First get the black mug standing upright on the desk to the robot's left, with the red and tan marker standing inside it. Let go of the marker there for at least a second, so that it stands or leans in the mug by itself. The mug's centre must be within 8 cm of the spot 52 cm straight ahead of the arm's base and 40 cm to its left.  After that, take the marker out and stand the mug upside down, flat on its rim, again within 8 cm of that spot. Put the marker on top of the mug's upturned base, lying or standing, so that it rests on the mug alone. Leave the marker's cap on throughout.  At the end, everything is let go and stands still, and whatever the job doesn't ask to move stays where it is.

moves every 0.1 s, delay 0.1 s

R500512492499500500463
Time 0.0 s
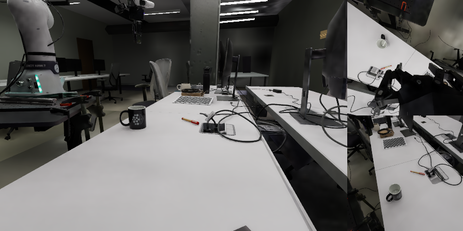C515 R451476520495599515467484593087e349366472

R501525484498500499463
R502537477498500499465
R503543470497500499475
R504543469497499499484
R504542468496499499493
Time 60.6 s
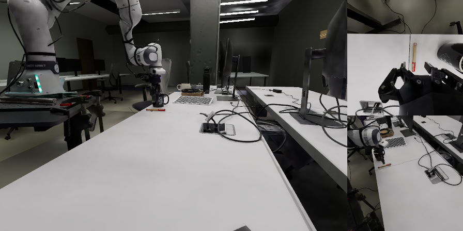C515 R468559554499600498523502597061e418407498

R506530507502500498478
R507527508502500498487
R508524508
R508522508
R508521508502500498500
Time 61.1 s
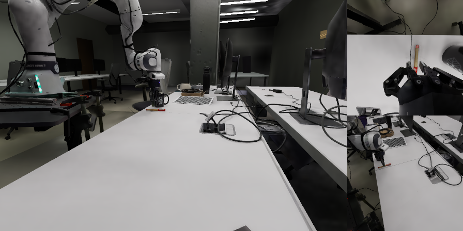C515 R467566553498600498523502597034e420412500

R508521508502500498500
R508521508502500498500
R508518508502500498500
R507515507502500498500
R507513507502500498500
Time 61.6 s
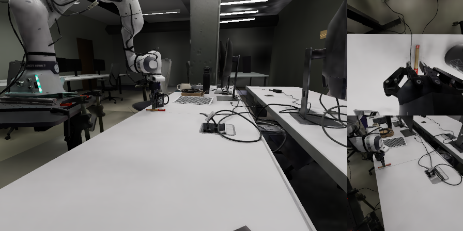C515 R467569554498600498523502597034e421415501

R507511507502500498500
R507510507502500498500
R507510507502500498500
R505510505
R503508504
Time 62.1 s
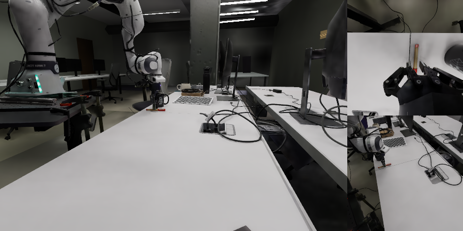C515 R468571555499600499523501597034e422416501

R502505502
R502501501
R501498500
R500497499
R499498498
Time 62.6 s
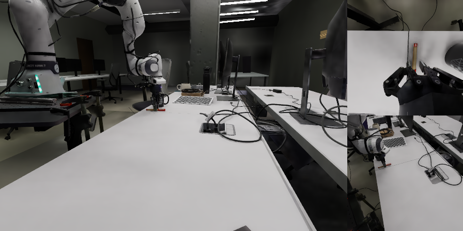C515 R469573556500600500523500597034e422419502

R498498498
R498498498
R498498498
R498498498
R498498498
R498498498
R498498498500500500466
R498498498500500500466
R499498498500500500468
R499498499500500500478
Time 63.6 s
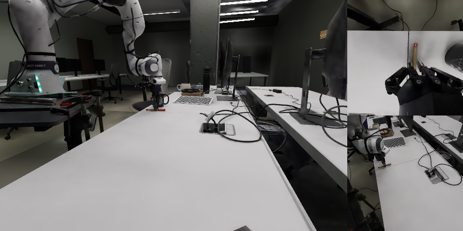C515 R469573556500600500523500597017e422419501

R499498499500500500487
R499498500500500500488
R500498500500500500488
R500499501500500500488
hold
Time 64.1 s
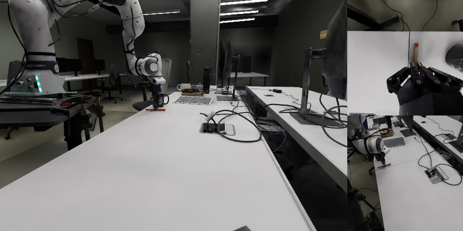C515 R469572555500600500523500597012e422418501

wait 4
R500500501
hold
hold
R500486501
R500471501
R500451500
R499436497
R497427499
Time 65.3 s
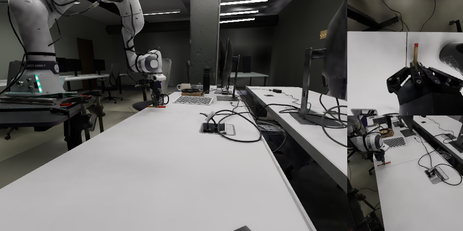C515 R470566557501600501523499597012e421413500

R495425502
R493441515
R493459527
R493476533500498502490
R496491540
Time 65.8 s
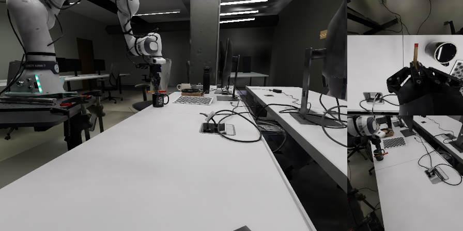C515 R470542562502600500524500597012e414400496

R500499546e499515527
R503503549e501521530
R505506552
R507509549
R508511544
